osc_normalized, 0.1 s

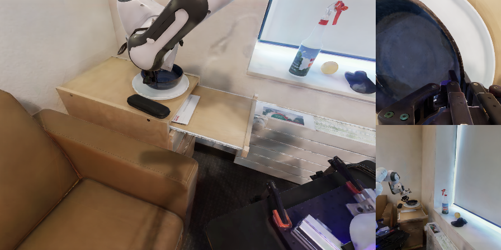R 730 305 57, 27 -17 -95, -81 49 -32, 6. Camera 62 418 470, 66 -27 -70, -33 -94 6

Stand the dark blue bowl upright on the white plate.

[0.000, 0.000, 0.000, 0.000, 0.000, 0.000, 1.00]
